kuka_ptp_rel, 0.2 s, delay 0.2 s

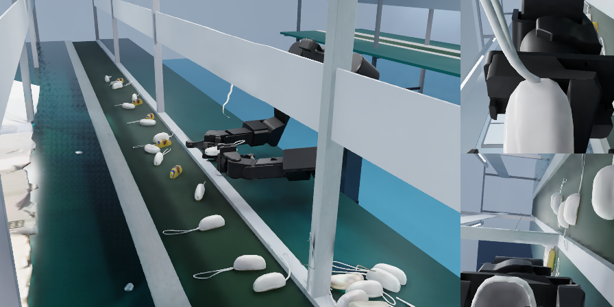R joints -20 9 14 -76 -99 1 59, 488 -32 149, 34 94 -2, 9 -5 -99, 3. L joints 38 -23 -57 69 -46 12 54, 451 -17 159, -2 -100 1, 2 -1 -100, 57. Camera 1038 1681 808, -33 -88 -34, -94 35 0

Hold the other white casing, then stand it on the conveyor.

R: GRIP(0.0)
L: PTP_REL {A1 0.10, A2 0.30, A3 -0.07, A4 -0.17, A5 -0.11, A6 -0.04, A7 -0.11}
L: GRIP(54.7)
